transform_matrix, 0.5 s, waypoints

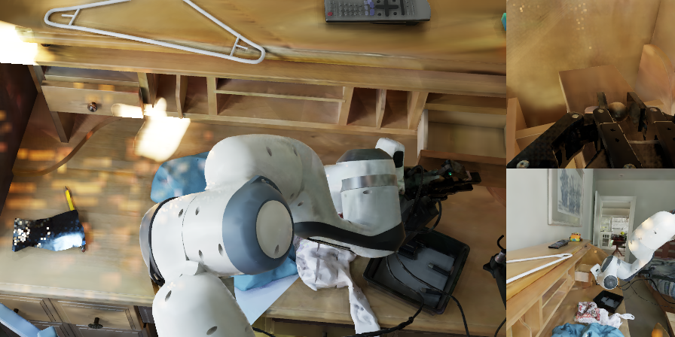R 638 -237 192, 45 -86 -25, -5 26 -97, 22. Camera -188 -26 1352, 54 14 -83, 26 -97 0
matrix: -0.894 -0.046 0.445 0.638 -0.441 0.256 -0.860 -0.237 -0.075 -0.966 -0.249 0.192; gripper: 0.022

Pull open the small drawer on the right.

matrix: -0.896 -0.047 0.442 0.614 -0.436 0.288 -0.852 -0.240 -0.087 -0.956 -0.279 0.194; gripper: 0.000
